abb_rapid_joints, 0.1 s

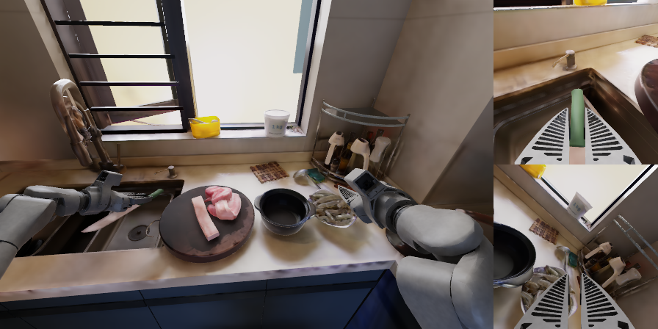R joints -69 -12 -4 -157 -69 -57 59, 516 -283 201, 91 -5 -42, 26 -72 64, 20. L joints 41 45 -6 -80 -17 35 -45, 660 429 18, 73 -32 -60, -40 -91 0, 26. Base. Camera 46 23 580, 84 -1 -54, 0 -100 1
T_ROB_R: MoveAbsJ [-68.9,-12.3,-3.6,-157.3,-69.0,-56.5,59.5], vmax, fine, tool0;
T_ROB_R: g_MoveTo 20.1;
T_ROB_L: MoveAbsJ [40.7,44.8,-6.2,-80.0,-17.4,35.2,-44.8], vmax, fine, tool0;
T_ROB_L: g_MoveTo 25.7;
Set_base [0.0,0.0,0.0];

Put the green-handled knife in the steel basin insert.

T_ROB_R: g_MoveTo 19.5;
T_ROB_L: MoveAbsJ [40.6,44.2,-5.9,-78.5,-16.9,33.5,-44.7], vmax, fine, tool0;
T_ROB_L: g_MoveTo 15.6;
Set_base [-0.1,-0.2,0.0];
